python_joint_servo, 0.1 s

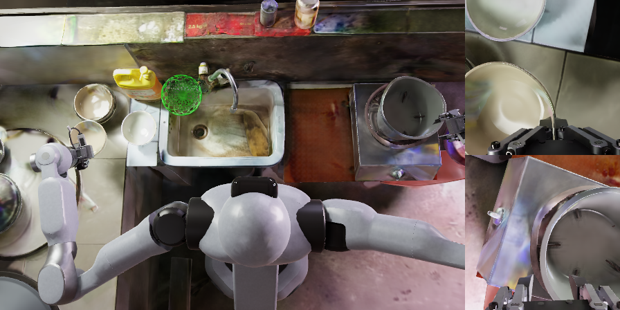R joints -44 -33 -5 94 21 34 -66, 310 -581 288, 14 7 -99, 93 33 15, 43. L joints 135 -31 -104 -106 11 0 74, 252 613 157, 23 8 -97, -95 -21 -24, 3. Camera -28 -6 1487, 21 7 -98, 1 -100 -6
right.servo_j([-0.766, -0.573, -0.091, 1.639, 0.373, 0.594, -1.153])
right.gripper.move(0.043)
left.servo_j([2.356, -0.546, -1.812, -1.856, 0.184, 0.001, 1.288])
left.gripper.move(0.003)

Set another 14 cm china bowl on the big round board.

right.gripper.move(0.044)
left.servo_j([2.383, -0.594, -1.685, -1.860, 0.215, 0.002, 1.163])
left.gripper.move(0.000)
